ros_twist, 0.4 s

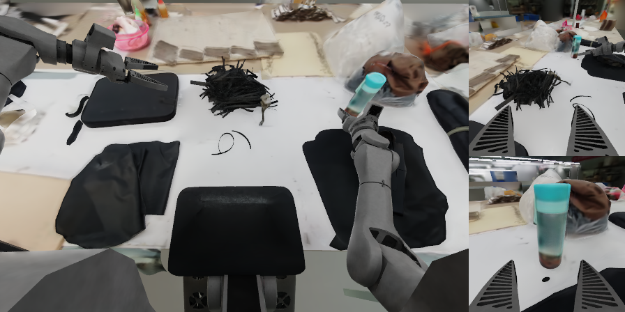R 630 -502 83, 81 -38 -44, -42 -91 0, 118. L 642 289 265, 36 -74 -57, -90 -44 -1, 116. Base. Head 0 59. Camera 49 24 694, 52 0 -85, 0 -100 0

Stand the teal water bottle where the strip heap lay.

right_twist: {linear: {x: 0.068, y: -0.046, z: -0.032}, angular: {x: 0.00, y: 0.00, z: 0.01}}
right_gripper: {position: 0.119}
left_twist: {linear: {x: -0.001, y: -0.002, z: 0.000}, angular: {x: -0.01, y: 0.01, z: 0.00}}
left_gripper: {position: 0.118}
cmd_vel: {linear: {x: 0.000, y: 0.000}, angular: {z: 0.000}}
head: {pan: 0.00, tilt: 0.00}
